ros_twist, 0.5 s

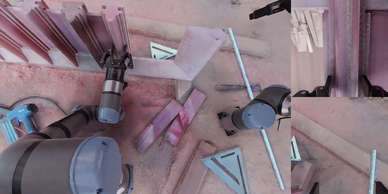R 374 -461 419, 47 1 -88, 3 -100 0, 87. L 480 87 320, 91 -41 -1, 41 91 0, 50. Camera 90 105 891, 24 -8 -97, -33 -94 0

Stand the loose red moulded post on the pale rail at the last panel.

right_twist: {linear: {x: 0.000, y: 0.000, z: 0.000}, angular: {x: 0.00, y: 0.00, z: 0.00}}
right_gripper: {position: 0.087}
left_twist: {linear: {x: 0.001, y: 0.000, z: -0.010}, angular: {x: 0.00, y: 0.00, z: 0.00}}
left_gripper: {position: 0.011}
